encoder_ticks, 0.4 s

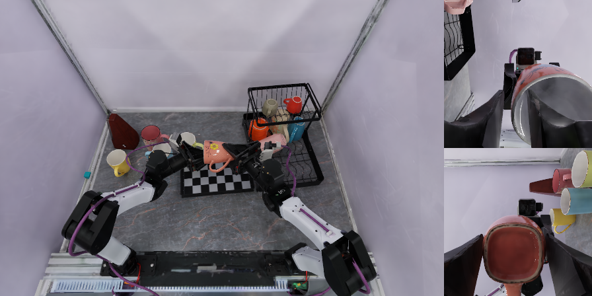R joints 28 72 38 31 -7 90, 336 -59 275, 82 58 -3, -3 -2 -100, 70. L joints -27 93 44 50 32 -92, 341 4 237, 52 -85 1, 3 3 100, 26. Camera -94 -40 981, 53 0 -85, 0 -100 0
2363,2866,2485,2405,1970,3067,70,1745,3110,2546,2621,2414,1002,26

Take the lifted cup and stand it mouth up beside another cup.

2363,2866,2485,2405,1970,3067,47,1745,3115,2547,2630,2414,1002,10
